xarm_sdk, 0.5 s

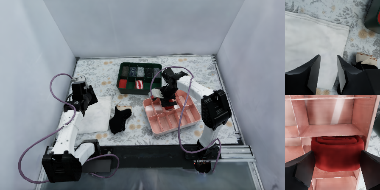R 304 -116 92, -4 35 -93, 95 30 7, 76. L 280 328 172, 71 13 -69, 30 -95 12, 33. Camera -174 8 967, 51 3 -86, 0 -100 -3
right.set_servo_cartesian([303.6, -115.9, 92.1, 175.9, -20.5, 108.7])
right.set_gripper_position(728)
left.set_servo_cartesian([279.5, 327.9, 172.4, 170.0, -45.3, 24.6])
left.set_gripper_position(318)

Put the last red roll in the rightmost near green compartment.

right.set_servo_cartesian([338.7, -99.2, 185.0, 173.1, -20.8, 103.8])
right.set_gripper_position(625)
left.set_gripper_position(310)
